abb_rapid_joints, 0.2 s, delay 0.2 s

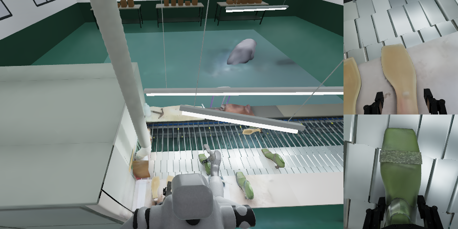R joints 21 -5 11 -73 -68 66 62, 491 -242 40, 26 5 -96, 22 -98 1, 52. L joints 27 42 47 -130 -37 24 51, 240 111 97, 69 -14 -71, -23 -97 -3, 65. Camera -95 79 1362, 68 0 -74, -2 -100 -2
T_ROB_R: MoveAbsJ [21.1,-4.8,10.6,-72.7,-67.7,66.4,62.5], vmax, fine, tool0;
T_ROB_R: g_MoveTo 51.5;
T_ROB_L: MoveAbsJ [27.1,41.7,47.5,-130.2,-36.8,24.0,51.1], vmax, fine, tool0;
T_ROB_L: g_MoveTo 64.7;

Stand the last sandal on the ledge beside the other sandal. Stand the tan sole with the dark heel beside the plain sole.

T_ROB_R: MoveAbsJ [20.9,-4.6,10.3,-73.2,-67.9,66.8,63.1], vmax, fine, tool0;
T_ROB_R: g_MoveTo 10.9;
T_ROB_L: g_MoveTo 66.3;
